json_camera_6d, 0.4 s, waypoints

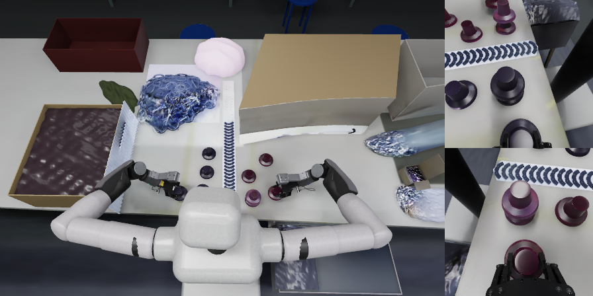R 270 211 1303, -59 44 68, -12 -88 46, 42. L -214 214 1307, 60 45 66, -17 88 -45, 41. Camera 1326, -1 -46 -89
{"right": {"position": [0.270, 0.211, 1.303], "rotation": [-0.797, -0.189, -0.573, -0.122, -0.880, 0.460], "gripper": 0.042}, "left": {"position": [-0.214, 0.214, 1.307], "rotation": [0.780, -0.163, -0.604, -0.165, 0.878, -0.449], "gripper": 0.041}}

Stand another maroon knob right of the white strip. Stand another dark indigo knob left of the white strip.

{"right": {"position": [0.270, 0.218, 1.316], "rotation": [-0.798, -0.194, -0.571, -0.115, -0.881, 0.460], "gripper": 0.027}, "left": {"position": [-0.215, 0.220, 1.319], "rotation": [0.779, -0.162, -0.605, -0.167, 0.878, -0.449], "gripper": 0.026}}
